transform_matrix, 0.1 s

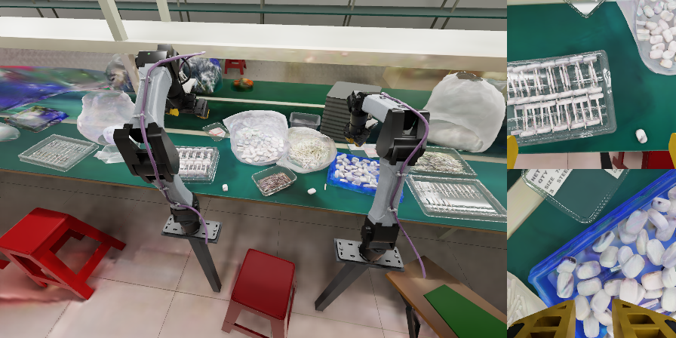R 452 -312 130, 26 -28 -93, -72 -70 1, 19. L 280 356 313, 50 0 -86, -1 -100 -1, 93. Camera -344 25 692, 70 11 -70, 15 -99 0
right matrix: 0.646 -0.719 0.257 0.452 -0.663 -0.695 -0.277 -0.312 0.378 0.008 -0.926 0.130; gripper: 0.019
left matrix: 0.864 -0.008 0.504 0.280 -0.011 -1.000 0.004 0.356 0.504 -0.010 -0.864 0.313; gripper: 0.093

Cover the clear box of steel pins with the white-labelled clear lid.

right matrix: 0.535 -0.811 0.238 0.467 -0.747 -0.585 -0.316 -0.344 0.395 -0.009 -0.919 0.133; gripper: 0.020
left matrix: 0.863 -0.008 0.504 0.280 -0.012 -1.000 0.004 0.356 0.504 -0.010 -0.863 0.313
